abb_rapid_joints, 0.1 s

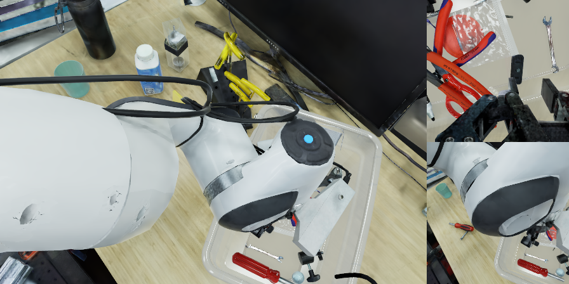R joints -27 23 5 -121 -2 143 -117, 529 -226 78, -1 0 -100, -100 -7 1, 34. Camera 309 -282 813, 33 32 -89, 69 -72 0
MoveAbsJ [-27.5,22.8,4.7,-121.1,-2.3,143.4,-117.4], vmax, fine, tool0;
g_MoveTo 33.7;

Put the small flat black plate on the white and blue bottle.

MoveAbsJ [-27.3,24.1,4.5,-120.7,-2.5,144.4,-117.1], vmax, fine, tool0;
g_MoveTo 33.9;
